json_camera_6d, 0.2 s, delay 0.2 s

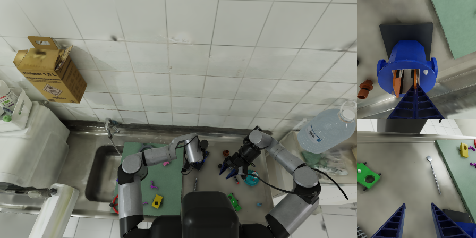R 244 306 1040, -55 77 32, -83 -52 -18, 42. L 104 187 1110, 12 26 96, -85 -47 24, 3. Camera 1170, -1 -48 -88
{"right": {"position": [0.244, 0.306, 1.040], "rotation": [-0.030, 0.367, -0.930, -0.833, -0.523, -0.179], "gripper": 0.042}, "left": {"position": [0.104, 0.187, 1.110], "rotation": [-0.517, 0.840, -0.166, -0.847, -0.475, 0.238], "gripper": 0.003}}

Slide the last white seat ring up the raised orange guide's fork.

{"right": {"position": [0.244, 0.305, 1.041], "rotation": [-0.031, 0.367, -0.930, -0.833, -0.523, -0.179], "gripper": 0.042}, "left": {"position": [0.101, 0.185, 1.111], "rotation": [-0.506, 0.846, -0.169, -0.853, -0.462, 0.242], "gripper": 0.000}}
